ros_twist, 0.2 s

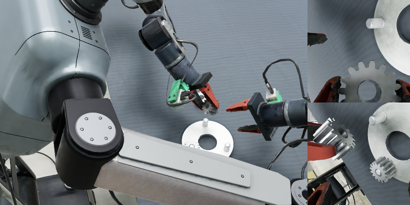R 366 -81 129, -57 50 -66, 36 -57 -74, 57. L 328 -6 105, 45 -61 -65, -46 47 -76, 42. Camera -2 -611 1049, 17 56 -81, 96 -28 0

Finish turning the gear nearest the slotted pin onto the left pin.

right_twist: {linear: {x: -0.018, y: -0.014, z: -0.022}, angular: {x: 0.02, y: -0.51, z: 0.25}}
right_gripper: {position: 0.058}
left_twist: {linear: {x: -0.006, y: 0.006, z: -0.016}, angular: {x: -0.15, y: 0.60, z: 0.35}}
left_gripper: {position: 0.000}
